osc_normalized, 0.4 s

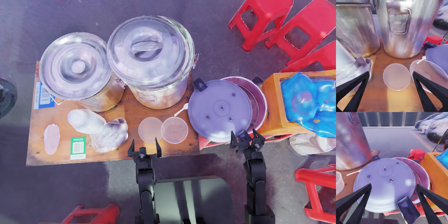R 450 -220 155, 94 2 -34, 2 -100 -1, 99. L 446 240 154, 94 2 -34, 1 -100 -3, 99. Camera 358 131 1068, 23 -1 -97, -8 -100 -1

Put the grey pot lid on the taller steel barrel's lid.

[-0.052, -0.065, -0.042, 0.228, 0.029, 0.022, -0.98, 0.079, -0.010, -0.116, 0.011, 0.177, -0.059, -0.45]
